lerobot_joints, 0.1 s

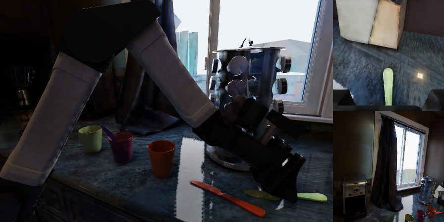R joints -46 122 69 21 21 13, 332 -420 13, 29 -82 -50, -95 -33 -1, 40. Camera -81 -337 297, 85 46 -26, 47 -88 -2
{"j1.pos": -46.1, "j2.pos": 122.3, "j3.pos": 69.2, "j4.pos": 20.9, "j5.pos": 21.4, "j6.pos": 13.2, "grip.pos": 54}

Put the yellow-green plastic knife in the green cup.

{"j1.pos": -46.1, "j2.pos": 123.5, "j3.pos": 68.8, "j4.pos": 22.7, "j5.pos": 20.7, "j6.pos": 11.8, "grip.pos": 54}
